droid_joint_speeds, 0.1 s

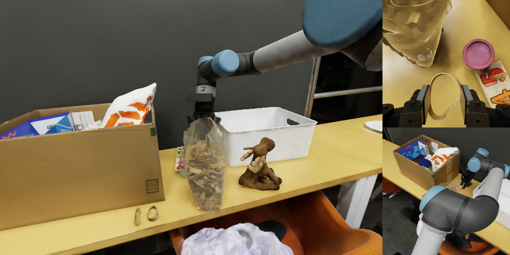R joints -190 -34 48 -86 -75 223, 780 63 137, -24 29 -93, 82 58 -2, 30. Camera 248 447 420, 79 -50 -34, -55 -84 -4

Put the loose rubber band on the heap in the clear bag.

[0.06, -0.30, 0.05, 0.24, 0.02, 0.06, 1.00]
